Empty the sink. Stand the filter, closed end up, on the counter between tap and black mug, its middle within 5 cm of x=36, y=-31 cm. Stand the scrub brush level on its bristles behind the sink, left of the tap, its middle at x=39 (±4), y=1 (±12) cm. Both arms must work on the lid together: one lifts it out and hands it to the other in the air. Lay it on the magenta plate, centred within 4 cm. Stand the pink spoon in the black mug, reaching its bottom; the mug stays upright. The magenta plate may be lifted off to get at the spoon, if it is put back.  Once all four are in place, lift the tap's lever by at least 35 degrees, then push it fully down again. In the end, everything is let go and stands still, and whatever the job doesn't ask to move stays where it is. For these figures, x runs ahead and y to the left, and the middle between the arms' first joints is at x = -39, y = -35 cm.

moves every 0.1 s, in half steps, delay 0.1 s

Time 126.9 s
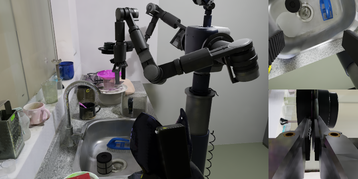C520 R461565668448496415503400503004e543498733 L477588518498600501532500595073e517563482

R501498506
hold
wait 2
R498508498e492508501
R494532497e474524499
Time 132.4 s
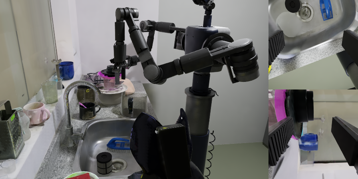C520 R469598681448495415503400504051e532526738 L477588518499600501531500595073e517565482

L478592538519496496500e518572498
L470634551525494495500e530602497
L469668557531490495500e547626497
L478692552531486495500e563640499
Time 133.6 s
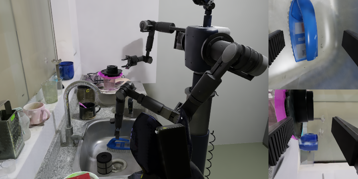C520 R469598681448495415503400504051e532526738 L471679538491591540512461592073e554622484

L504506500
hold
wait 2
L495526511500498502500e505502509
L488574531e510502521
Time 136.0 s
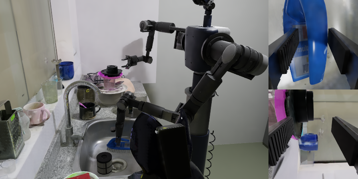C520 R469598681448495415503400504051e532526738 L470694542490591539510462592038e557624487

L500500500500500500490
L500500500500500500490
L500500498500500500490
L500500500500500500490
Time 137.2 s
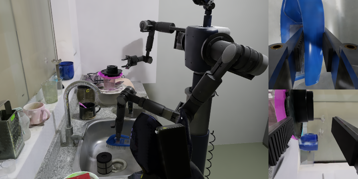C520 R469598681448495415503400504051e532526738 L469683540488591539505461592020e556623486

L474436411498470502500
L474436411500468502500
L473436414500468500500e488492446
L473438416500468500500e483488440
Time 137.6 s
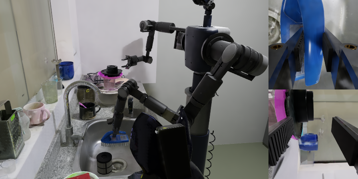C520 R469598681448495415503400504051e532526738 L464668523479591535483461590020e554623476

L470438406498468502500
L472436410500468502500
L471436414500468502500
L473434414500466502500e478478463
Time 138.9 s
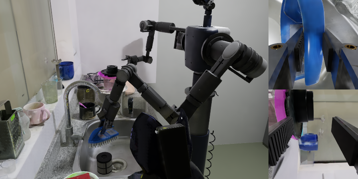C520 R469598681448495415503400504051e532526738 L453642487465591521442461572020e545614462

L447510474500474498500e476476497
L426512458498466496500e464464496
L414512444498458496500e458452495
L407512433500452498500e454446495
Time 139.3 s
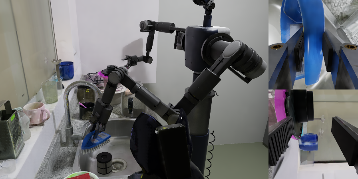C520 R469598681448495415503400504051e532526738 L441645480464592513427463557020e540609461

L410512423498452498500e456442495
L416510420498452500500e456438497
L427504419498454502500e462440496
L442502425498460502500e466444496
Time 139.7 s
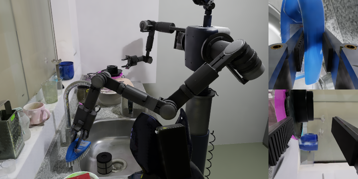C520 R469598681448495415503400504051e532526738 L423648463462592498411464527020e532598460

L455504433498468502500e474452497
L469500450498476504500e480464498
L483498472498486502500e490480499
L493498489e494488499
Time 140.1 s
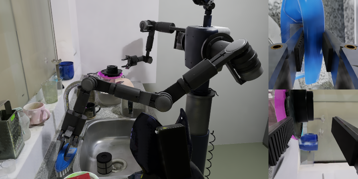C520 R469598681448495415503400504051e532526738 L415649451462592488408462507020e527589460

L498498498
hold
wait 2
L498508500e502502500
L500524500e504508500
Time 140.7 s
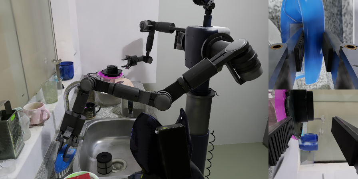C520 R469598681448495415503400504051e532526738 L414649450462592487408462506020e526588460

L502528500e506510501
L502516500e502506500
L500506500
hold
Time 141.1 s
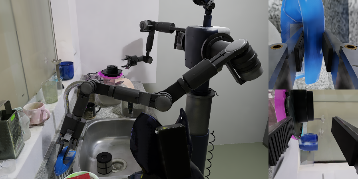C520 R469598681448495415503400504051e532526738 L414653450462592487408462506020e526589460

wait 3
L500502500
L500504500
L500504500
L500504500
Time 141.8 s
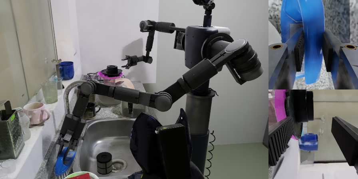C520 R469598681448495415503400504051e532526738 L414653450462592487408462506020e526589460

L500504500
L500506498
L500506500
L502506500
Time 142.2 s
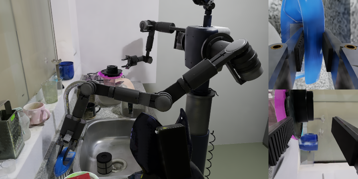C520 R469598681448495415503400504051e532526738 L413654450461591487408462506020e526589460

L500504500e502500486
L500500500
L500500500
L500502504
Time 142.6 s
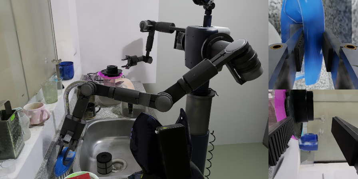C520 R469598681448495415503400504051e532526738 L413654450461591487408462506020e527589458

hold
L500500500502500500540
L500500500502500500540
L500500498500500500540
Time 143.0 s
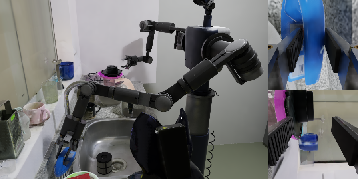C520 R469598681448495415503400504051e532526738 L413654450461591487408462505039e527589458

L500502500500500500525
L500500500500500500513
L500500500500500500505
hold
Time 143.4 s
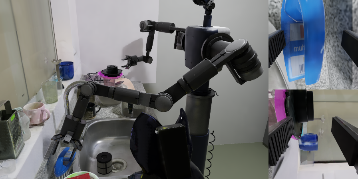C520 R469598681448495415503400504051e532526738 L413654450461591488408462505072e527589458

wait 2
L514474504
L527452507
L538454506
L548462503
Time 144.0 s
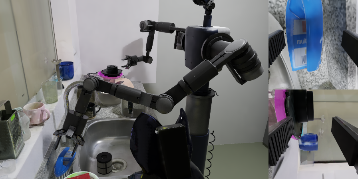C520 R469598681448495415503400504051e532526738 L417648452461591488408462506072e528592458

L552466504
L552466504
L530482501
L506498501
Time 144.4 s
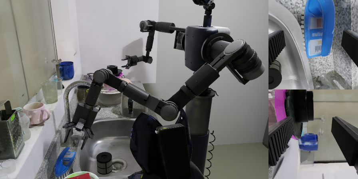C520 R469598681448495415503400504051e532526738 L427641453461591488408461507072e533598456

hold
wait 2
L506516505494504499500e506510505
L524556517478518496500e523536515
L550604542463536490500e547570527
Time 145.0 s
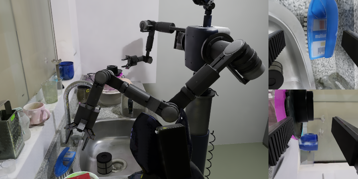C520 R469598681448495415503400504051e532526738 L429643452461591484408463510072e535602457

L572636573453550487500e572592540
L594648609449562486500e595604549
L613642643451570486500e613604555
L623624663459570489500e621592556
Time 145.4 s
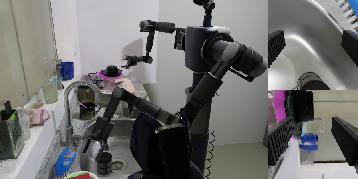C520 R469598681448495415503400504051e532526738 L444668468458585467419482557072e550619464

L619594662471562493500e615574551
L603566638483548494500e596552541
L571540588492530497500e562530525
L530516538498512498500e527512509
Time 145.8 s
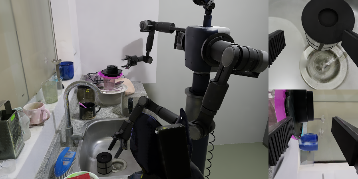C520 R469598681448495415503400504051e532526738 L465685497449580470450500586072e570633474

L509504507
hold
hold
hold
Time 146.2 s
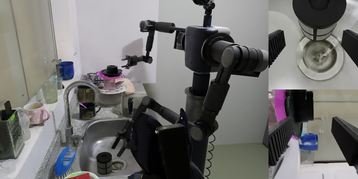C520 R469598681448495415503400504051e532526738 L467686501448580471453501588072e574634475

hold
L492512499500506500500e504502496
L475536493500518500500e512504483
L467552486498524500500e519506474
L478544481498518500500e517506478
L493520487500508500500e509504489
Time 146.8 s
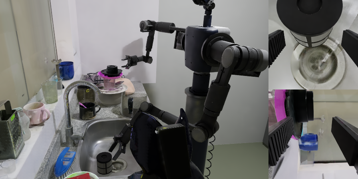C520 R469598681448495415503400504051e532526738 L462692500444580479465500594072e575635472

L501506494
hold
hold
hold
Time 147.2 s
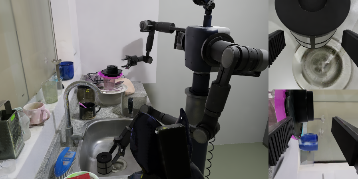C520 R469598681448495415503400504051e532526738 L461694499444580480467501594072e576635471

L488500497e497498510
L471500491e493496527
L469500490e490496531
L484500496e494498517
hold
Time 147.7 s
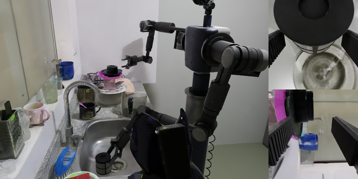C520 R469598681448495415503400504051e532526738 L457695497444580480467501594072e576635474

hold
hold
hold
L500500500500500500480
L500500500500500500480
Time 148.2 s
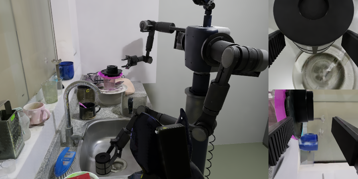C520 R469598681448495415503400504051e532526738 L457695497444580480467501594072e576635475

L500500500500500500481
L500500500500500500482
L500500500500500500482
L499458506500502500490
L499416512500506500490
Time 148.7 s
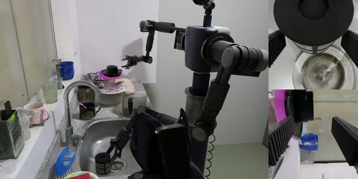C520 R469598681448495415503400504051e532526738 L457694497444580480467501594071e575635475

L492406537502518502490
L492412555502528502490e458482465
L491416561500530502490e450478458
L488416557498534502490
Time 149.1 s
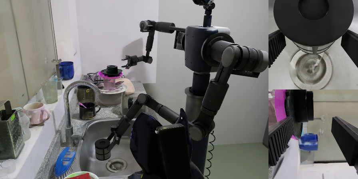C520 R469598681448495415503400504051e532526738 L456676506442581490482500598071e570633473

L487416561500534502490
L489416561500532502490
L491418563502532502490
L491418565502532500490e441460485
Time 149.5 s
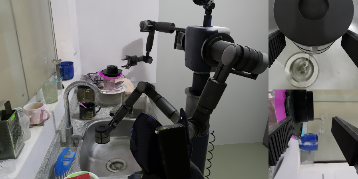C520 R469598681448495415503400504051e532526738 L454659519441580504508500600071e560627469

L489416563500534502490e435454487
L487414561500534504490
L492448533500518502490
L495482508
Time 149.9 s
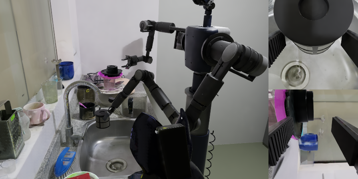C520 R469598681448495415503400504051e532526738 L453644532443580518531500595071e550620468

hold
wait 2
L494502501e496496502
L473508507e485488504
L446512514498502500490e473476511
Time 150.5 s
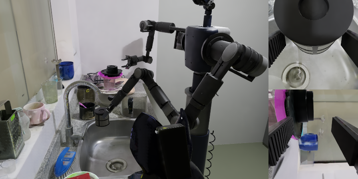C520 R469598681448495415503400504051e532526738 L452643533443580519532501595071e547618468

L426514516e460464516
L412518514e454454517
L404516511498502500490e452448519
L403514503e449442520
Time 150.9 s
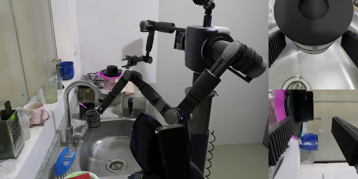C520 R469598681448495415503400504051e532526738 L436648536444581519534501594071e540611471

L408510498500498500490e454442519
L416506493e460444518
L429502490502496500490e466450516
L447502490e477462511
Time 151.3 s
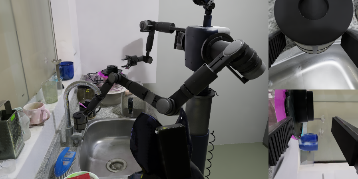C520 R469598681448495415503400504051e532526738 L417651536444581519533501594071e531600475

L469500492e485476506
L488498497e496492502
hold
hold
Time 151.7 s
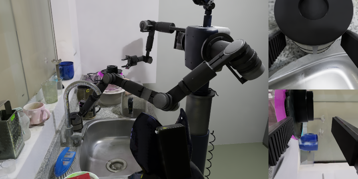C520 R469598681448495415503400504051e532526738 L412651535444581519532500595071e528595476

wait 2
L500508500e502504498
L500524502e503504494
L502528500e501504492
L500516496e503504494
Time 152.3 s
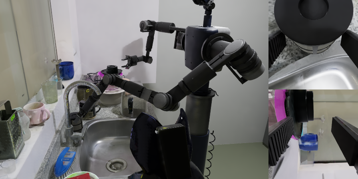C520 R469598681448495415503400504051e532526738 L411652536443580519532500595071e528595476

L500506498
hold
hold
hold
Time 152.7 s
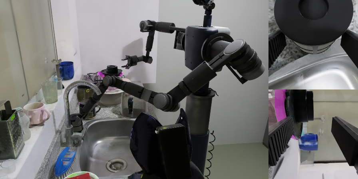C520 R469598681448495415503400504051e532526738 L411654535444580519532500595071e528595476

L500502498
L500504500
L500504500
L500504500e494490485
L500506500e492490483
L500500500
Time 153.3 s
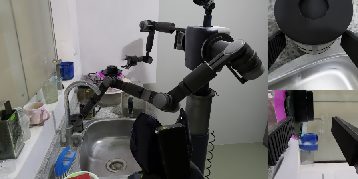C520 R469598681448495415503400504051e532526738 L412655536444580520532499595071e528595475

L500500500
hold
hold
L500500500500500500514
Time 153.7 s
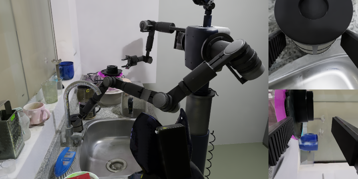C520 R469598681448495415503400504051e532526738 L411655536443580519532500595070e527594474

L500502500500500500505
hold
hold
hold
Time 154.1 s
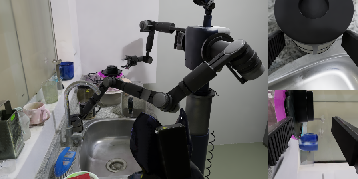C520 R469598681448495415503400504051e532526738 L411655536443580519532500595072e528594474

hold
L519486492
L538474486
L544472489500502502500
L545472493498504502500
L527486495
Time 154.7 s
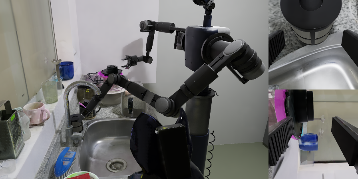C520 R469598681448495415503400504051e532526738 L418649534443580520533500594072e530598469

L506498497
hold
hold
hold
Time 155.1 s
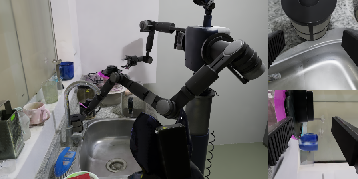C520 R469598681448495415503400504051e532526738 L420648534443580520534501594072e531600466

L501502492494502503500e504506498
L503506472478514514500e516520486
L511512453461528524500e532538467
L523514440448536530500e545552455
L535510440440542534500e558558446
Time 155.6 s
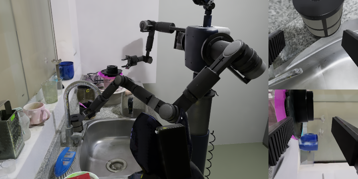C520 R469598681448495415503400504051e532526738 L421648527434574512545527585072e535604462

L548502447436544533500e565558445
L559494460438542531500e567552445
L559488474449534528500e562544453
L552488484460526520500e550532463
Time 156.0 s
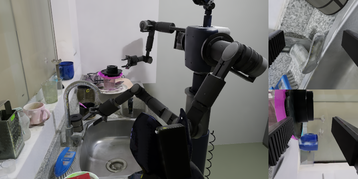C520 R469598681448495415503400504051e532526738 L430645517419558504553572544072e547615452

L537496492475516511500e533520478
L516502498494506503500e515508490
L506504501
hold
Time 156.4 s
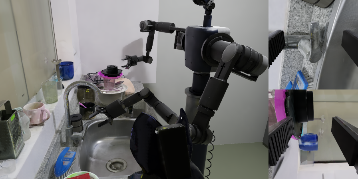C520 R469598681448495415503400504051e532526738 L437644515415553504552581527072e553619447

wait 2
L482510500e495500508
L447532502e485496523
L425548502e478492532
L440538499e481492528
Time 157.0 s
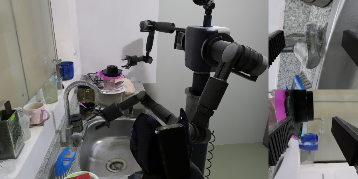C520 R469598681448495415503400504051e532526738 L430650516415553504552581526072e553619449

L474516499e490496513
L496504500
hold
hold
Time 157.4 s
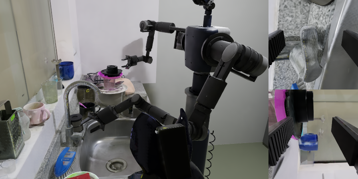C520 R469598681448495415503400504051e532526738 L425654515415553503552581526072e551618452

hold
L500500500500500500463
L500500500500500500463
L500500500500500500474
L500500500500500500493
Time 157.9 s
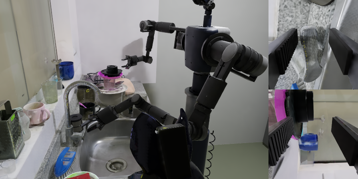C520 R469598681448495415503400504051e532526738 L425654515415553503552581526037e551618452

L500500500500500500505
hold
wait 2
L501494494512492499500
L502488486526484499500
